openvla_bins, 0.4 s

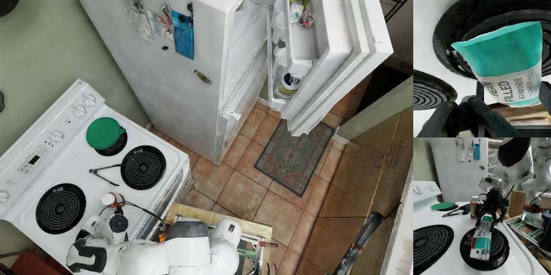R -530 474 997, -63 48 62, 31 88 -36, 63. Camera 1159, 0 -35 -94

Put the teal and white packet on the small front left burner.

129 128 128 129 128 128 89
